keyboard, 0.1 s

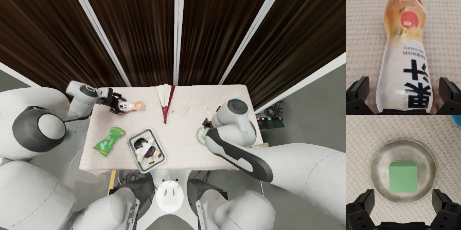R 232 729 199, 1 100 0, 82 -1 -58, 70. L -338 825 409, 64 77 3, 4 0 -100, 85. Camera 861, 1 92 38, 100 -1 0

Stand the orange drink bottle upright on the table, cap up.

-
